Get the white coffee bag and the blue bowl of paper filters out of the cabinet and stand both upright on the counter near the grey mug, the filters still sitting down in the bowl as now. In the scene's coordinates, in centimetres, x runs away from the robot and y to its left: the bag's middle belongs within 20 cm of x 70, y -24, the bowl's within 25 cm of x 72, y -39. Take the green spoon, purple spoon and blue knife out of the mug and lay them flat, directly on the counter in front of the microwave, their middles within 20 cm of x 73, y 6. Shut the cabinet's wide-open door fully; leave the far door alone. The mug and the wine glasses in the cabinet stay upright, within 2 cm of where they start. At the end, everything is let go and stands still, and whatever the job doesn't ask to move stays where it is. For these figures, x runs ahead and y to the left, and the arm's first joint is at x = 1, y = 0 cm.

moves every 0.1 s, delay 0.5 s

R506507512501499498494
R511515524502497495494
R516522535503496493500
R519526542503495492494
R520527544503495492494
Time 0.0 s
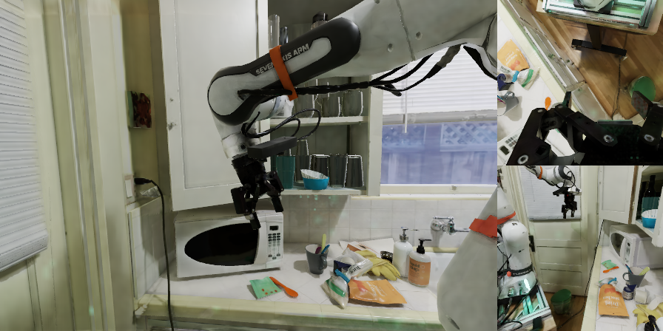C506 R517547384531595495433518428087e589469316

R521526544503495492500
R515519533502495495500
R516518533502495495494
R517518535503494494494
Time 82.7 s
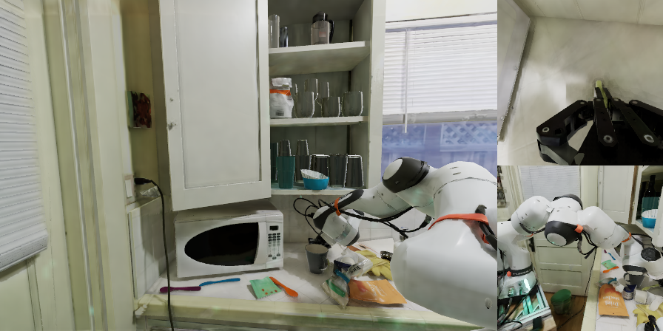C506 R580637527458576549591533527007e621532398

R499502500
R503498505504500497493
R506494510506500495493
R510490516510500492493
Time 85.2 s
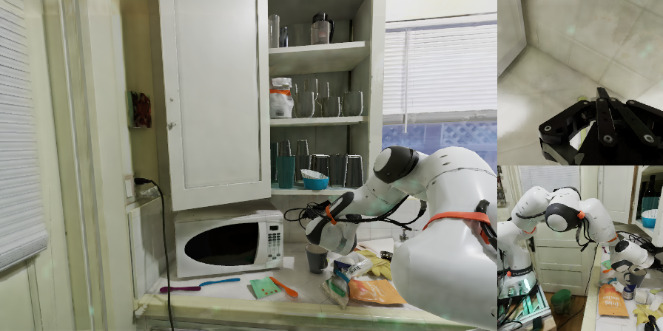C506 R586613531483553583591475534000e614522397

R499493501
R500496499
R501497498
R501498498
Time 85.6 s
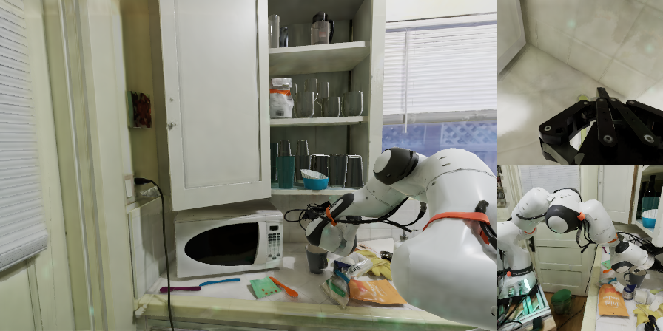C506 R586614532483553583591475534000e615523397

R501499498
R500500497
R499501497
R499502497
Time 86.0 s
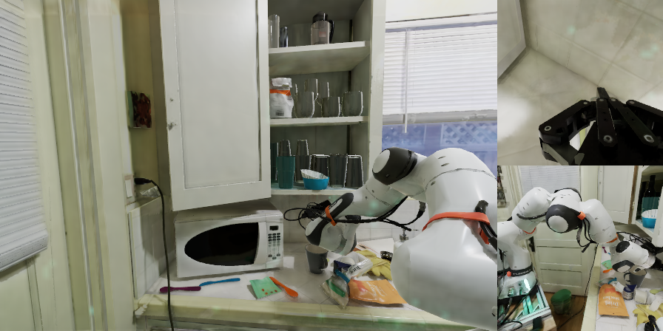C506 R586612533483552584591475534000e614523398

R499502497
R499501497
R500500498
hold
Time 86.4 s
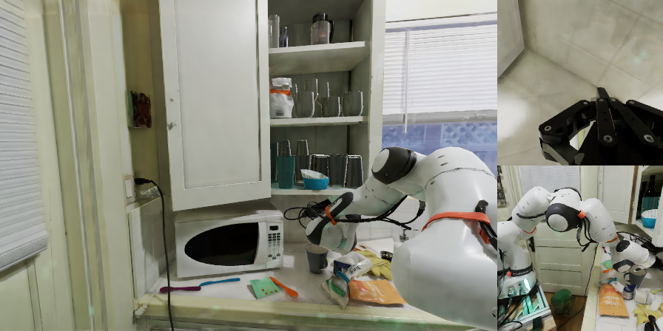C506 R586611533484552584591474533000e614522397

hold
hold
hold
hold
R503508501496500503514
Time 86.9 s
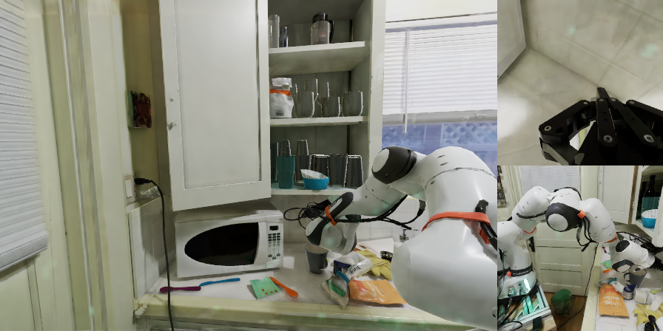C506 R586612532483552584591474534000e613522397

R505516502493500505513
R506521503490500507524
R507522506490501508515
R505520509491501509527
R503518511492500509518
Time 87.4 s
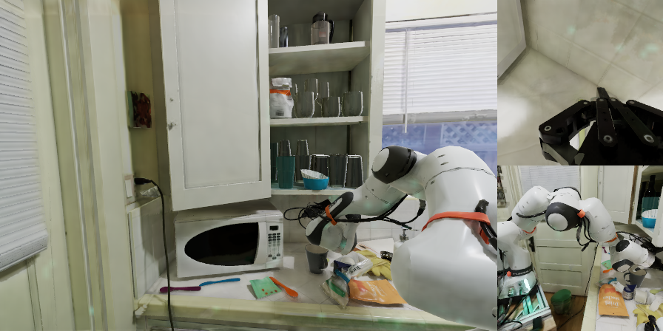C506 R586612532483552583591475534001e614521397

R501517512494500508510
R500512512497500507500
R499511512498500506513
R498511512498500506513
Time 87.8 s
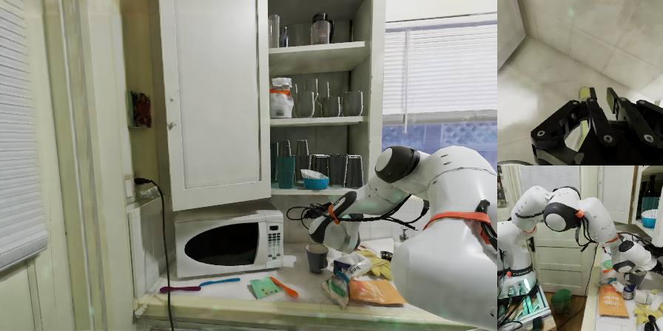C506 R588618530481561577592483536026e616522397

R499511513498500506510
R500511513498501506500
R501511513498501506500
R500508512499501505500
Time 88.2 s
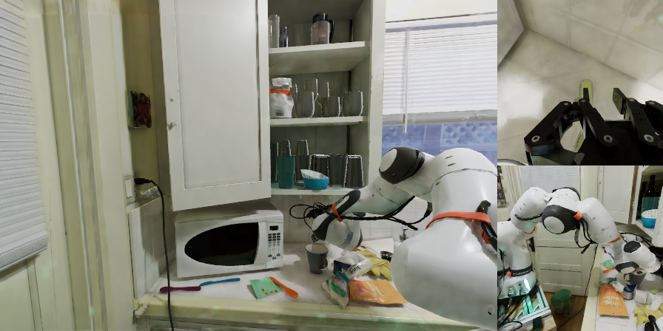C506 R590622530478566572593491536042e618523396

R499505512500500504500
R499503512501500503500
R498502511501500503500
R498502511501500503500
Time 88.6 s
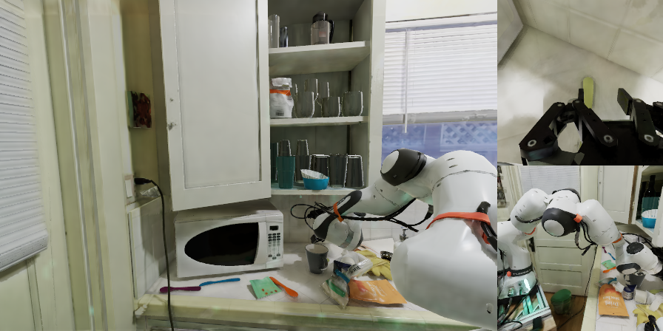C506 R590625530476568569593495536053e619524396

R498502511502500503500
R499502509502500503500
R500503507
R501502504
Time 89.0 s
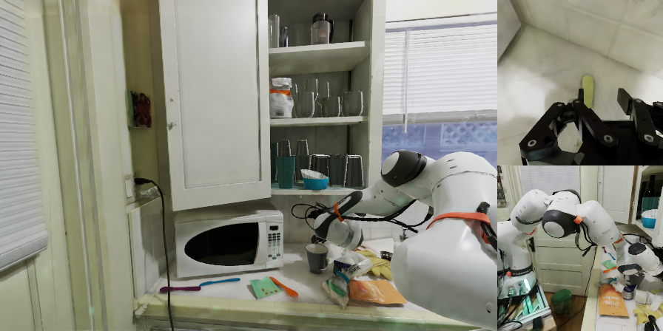C506 R590626531476569568593497536053e619526397

hold
hold
R498498499
R499498498
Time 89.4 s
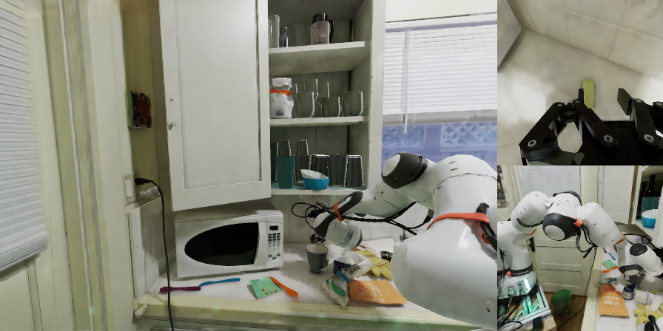C506 R590626533474568569594500535053e620528397

R499499498
R500500498
R500500498
R499504495497499498493
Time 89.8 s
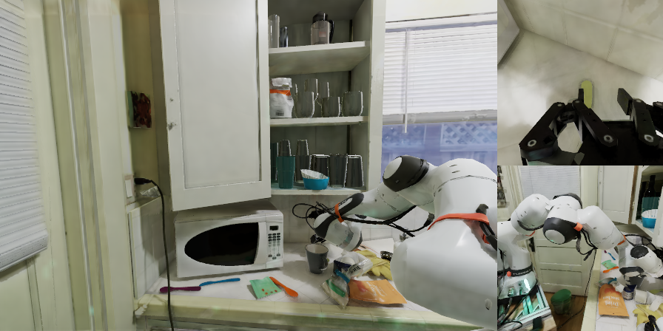C506 R590627534474567569593500536053e621530397

R497509493496499498493
R497512491494499497488
R497514490494499496493
R497514490494499496490
R498512491493499496495
R500511492493500496492
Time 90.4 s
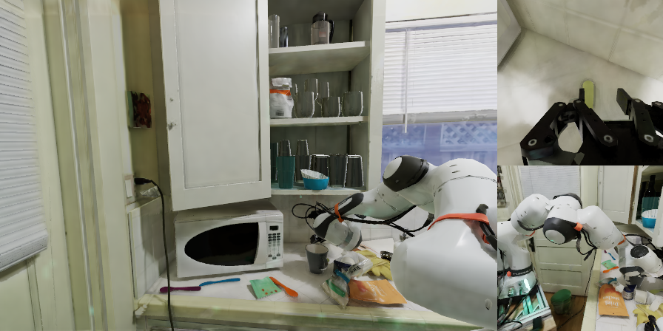C506 R589627534473568568593500537049e621530397

R502510494493500496500
R503508496493501496494
R503507497493501497500
R502505498495502498500
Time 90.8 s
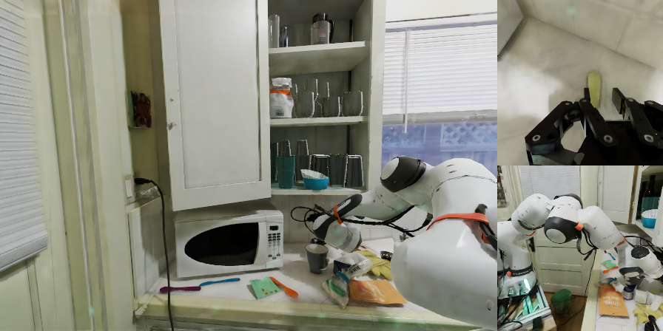C506 R587632531472572564592500540036e620530398

R502504498495502498500
R502505497494502497500
R502504498494502498500
R502503499496502498500
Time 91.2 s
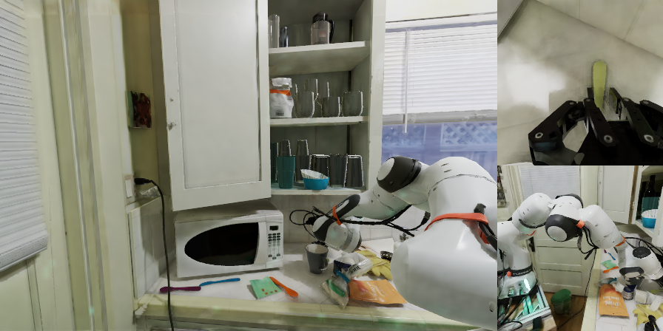C506 R587636529473576559590499543028e618529398

R502504499497502499500
R502505499497503499500
R502505499497503499500
R502505499498503499500
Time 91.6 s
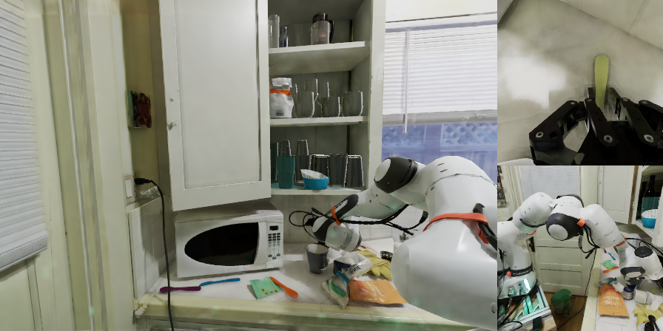C506 R587638528473579555590499544027e616529399

R502505499498503499500
R502505498498503499500
R502505498498503500500
R502505498
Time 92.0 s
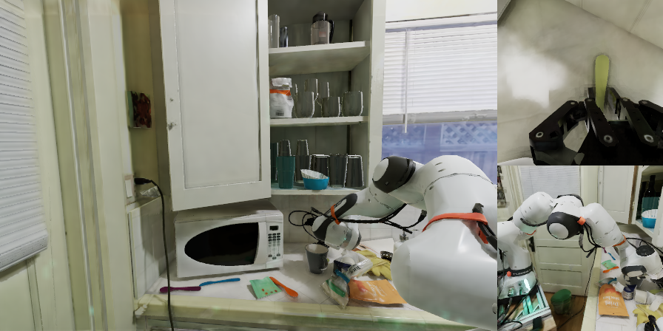C506 R587639528474580554590499544027e615529399

R502505498
R502505498
R502505498
R502505498
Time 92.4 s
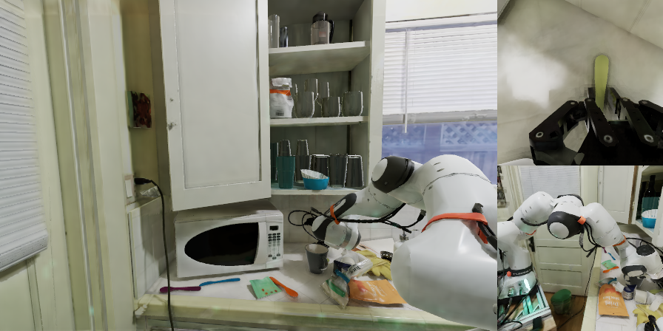C506 R587639528474581553590499544027e615528399

R502505498
R502504498499501499491
R502503498499501499491
R502502498499501499475
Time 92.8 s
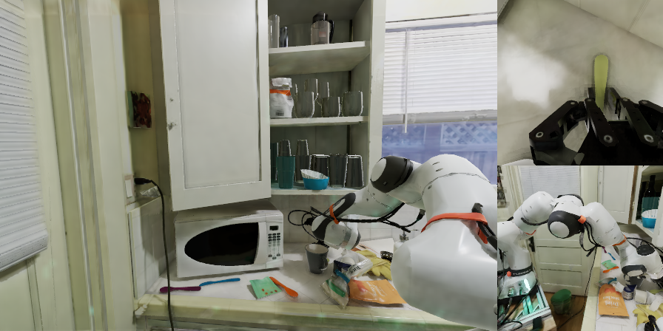C506 R587639528475581553590500543027e614528399

R502502498499501500482
R502502498499501500485
R502502498499501500486
R502502498499501500486
R502502498499501500486
R502502498
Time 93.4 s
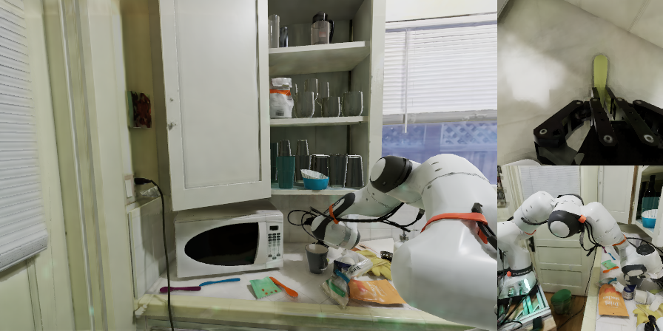C506 R587638528475581553590500543014e614528399

R502502498
R501500498
R501498498
R501496499
R501494499501500500490
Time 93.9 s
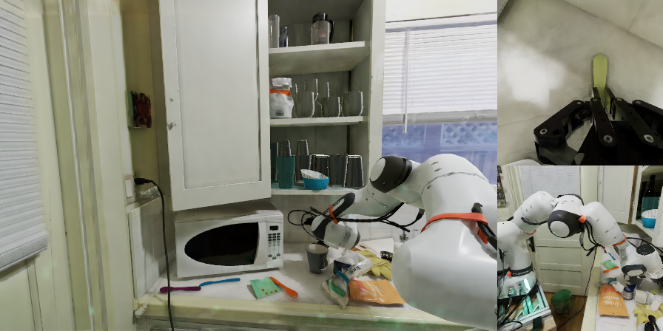C506 R587638528475581553590500543014e613528399

R500495500
R499495500
R499495500
R499494500
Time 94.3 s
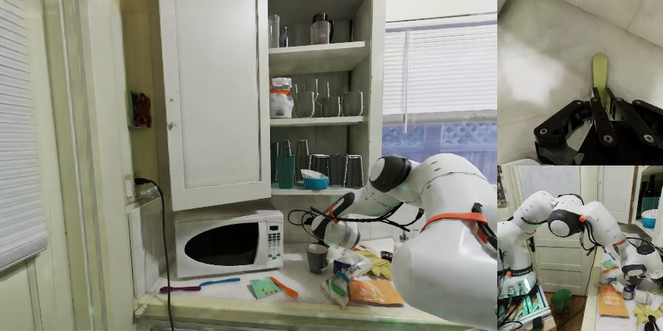C506 R588638528476581553591500542014e613528399

R499494500
R499495500
R499495500
R499495500
R499495500
R499496499
R499497500
R498498500
hold
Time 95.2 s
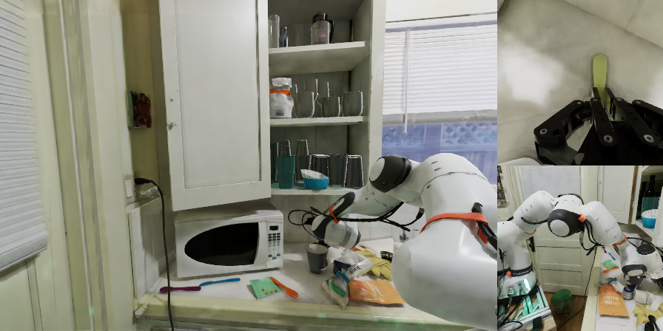C506 R588638528476581553591499542014e613527399

hold
hold
hold
hold
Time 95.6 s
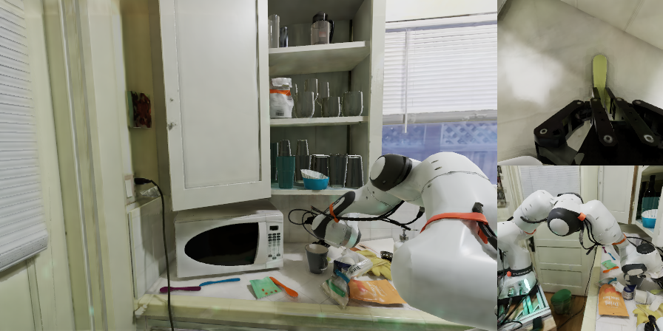C506 R589637528476581553591499542014e613526399

hold
hold
hold
hold
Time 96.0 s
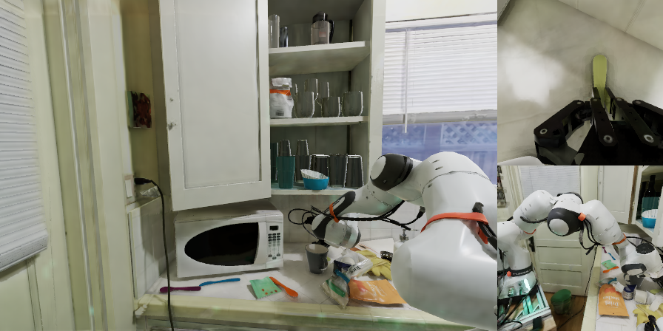C506 R588637528476581554591499542014e614526399

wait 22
R502495506504501501490
R503491511508501502490
R503484512512501502490
R503481511513501502490
R502476506513501501490
R499473500512500500490
R497470490511498499490
R497468482510497498490
R498468473509496496490
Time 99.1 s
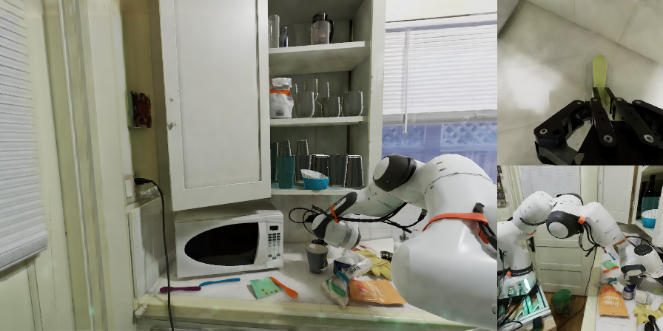C506 R589633531475575561591497541014e616528399

R500468466507495495490
R500470458505494493490
R501472453504494493490
R501476447502494492490
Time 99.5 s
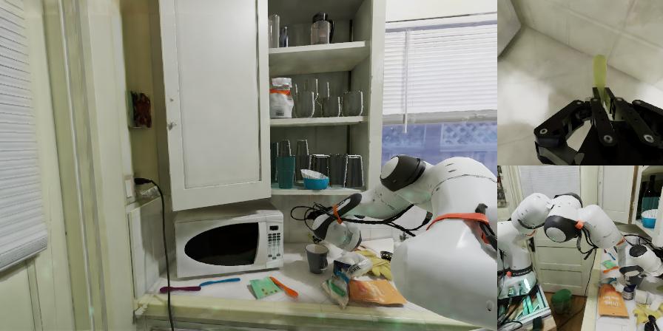C506 R589625534475565572592492539014e620529397

R500480444501493492490
R499484441500493492490
R499487440500493492490
R497489439499493492490
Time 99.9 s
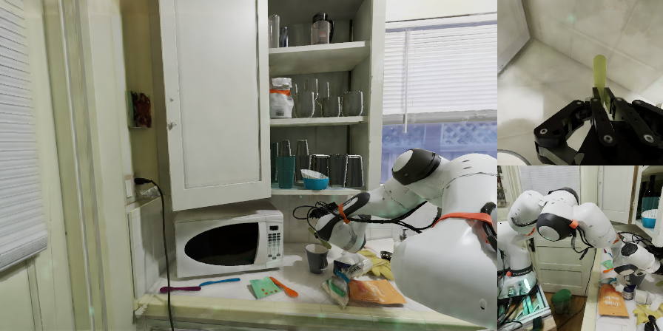C506 R590616530475558578590484541014e626525393

R494491439498493492490
R488490441496493492490
R483488442495493492490
R478488445495492492490
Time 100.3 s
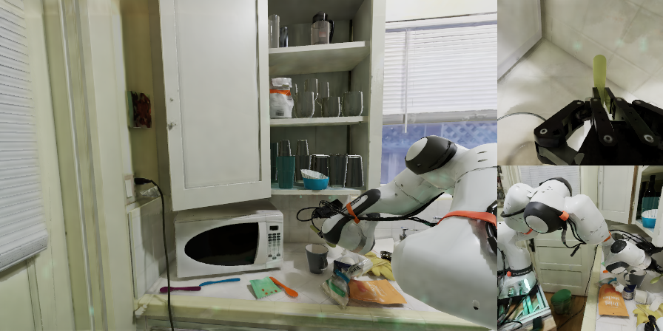C506 R590609519473555579586476545014e630517387

R475489447494492493490
R473492449493492493490
R473495450493492493490
R470500452492492493490
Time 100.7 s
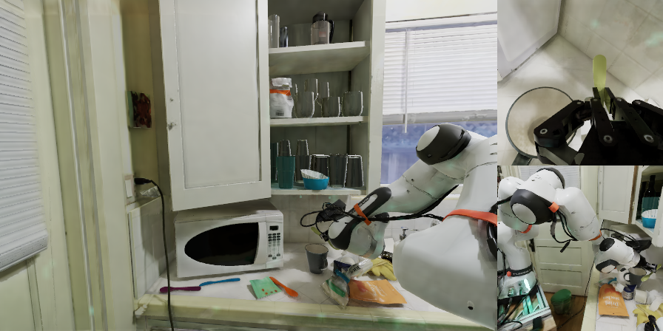C506 R588607506471555578581471551014e632510381

R469503453491492493490
R479505462491495494490
R478508465491494494490
R476510466490494494490
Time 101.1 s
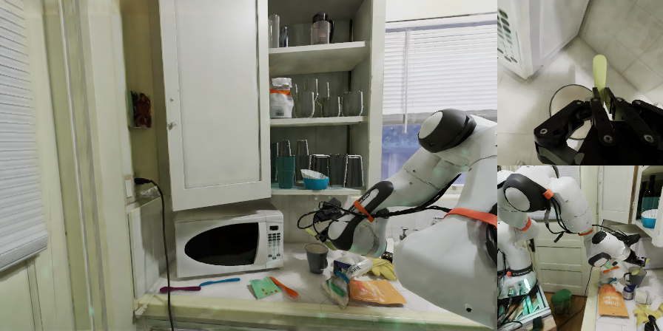C506 R579603495466558574575468558014e629502377

R478510470491495495490
R473512471491494495490
R470513472491494495490
R472513474491494495490
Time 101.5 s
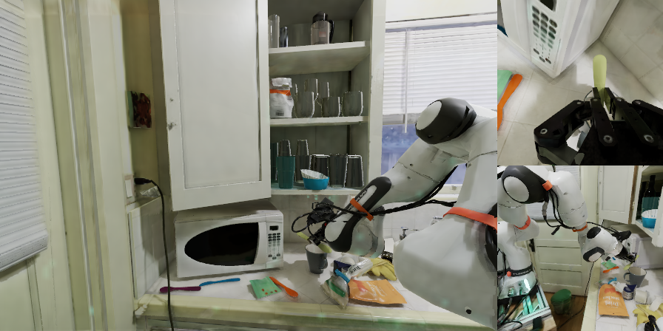C506 R568603486462561569568468566014e625496374

R469513476491494495490
R467514478491494495490
R467513480491494495490
R465513482491494496490
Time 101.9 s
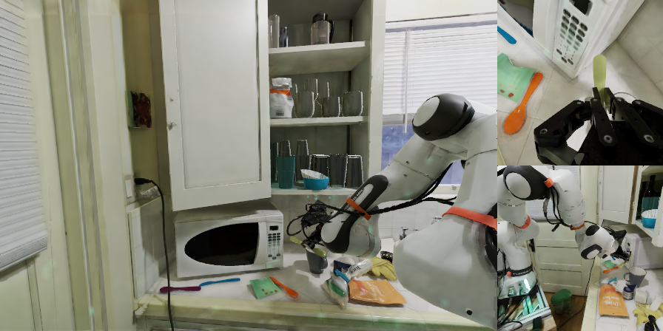C506 R559605480458565563563470572014e623494374

R464513485490494496490
R465513488491495496490
R463513491491495497490
R460514491491495497490
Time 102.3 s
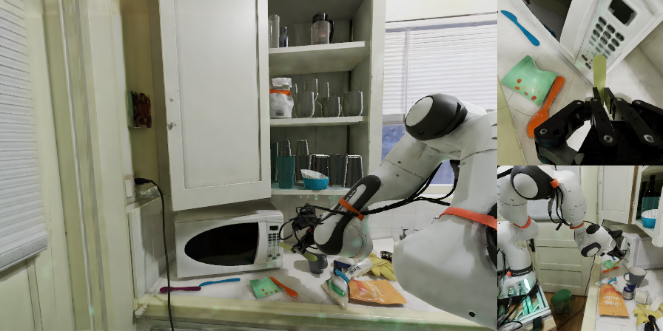C506 R547608474453568556555473579014e619494376

R463515493491495498490
R462516493491495498490
R461517493491495498490
R464517494491496498490
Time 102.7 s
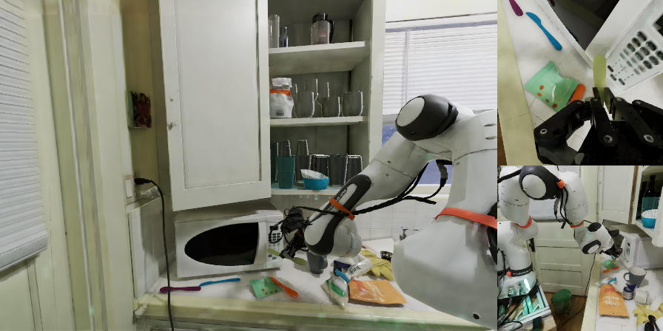C506 R535611470450572548547476585014e615494379

R462517494491495498490
R462518493491495497490
R466518494492496497490
R464519494492495497490
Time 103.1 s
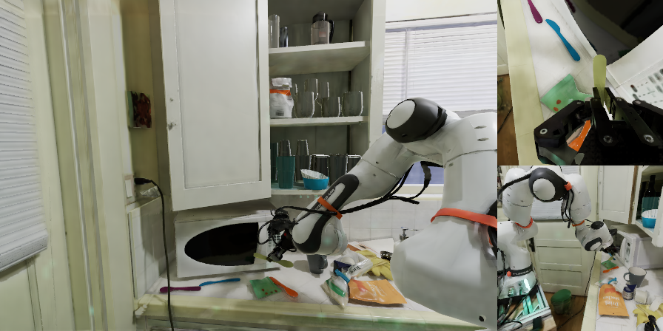C506 R521613467446575540539480590014e610496382

R463520493492495497490
R467519494492495497490
R466521494492495497490
R464523493492495497490
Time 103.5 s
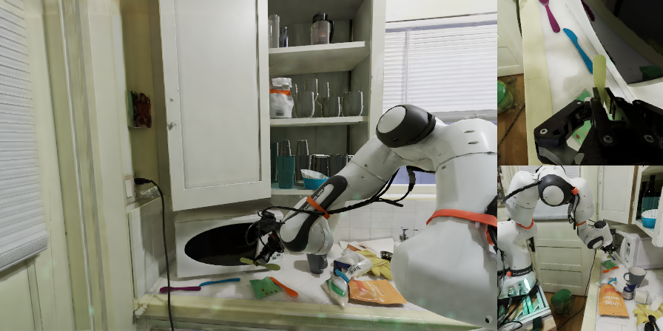C506 R508615465443576531532485594014e606500387

R472521495493496497490
R471524494493495496490
R471526494493495496490
R479522496495496496490
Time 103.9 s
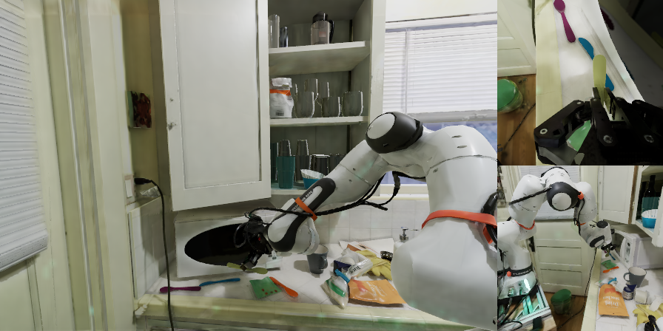C506 R496618462441577523525490596014e601504391

R480523496495495496490
R482524496495495496490
R486522496495496496490
R492524498497497496490
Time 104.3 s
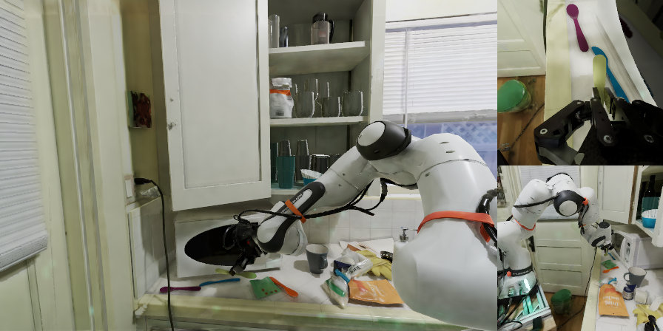C506 R485622460440578516519495598014e597509395

R498525498497498496490
R502523498498499496490
R504522498498499496490
R504520499499500496490
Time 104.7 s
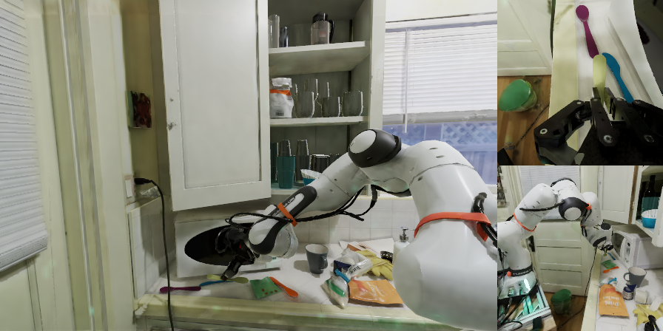C506 R478626458439579510515498599014e593514398

R503518499499500496490
R502517499499500496490
R502516499500500496490
R502514499500499496490
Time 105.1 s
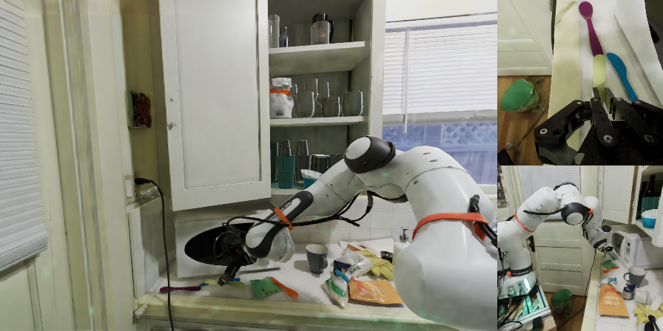C506 R476631458439579508513500599014e591518400

R503513499500499496490
R503511499500500497490
R503510499500500497490
R503509499500500497490
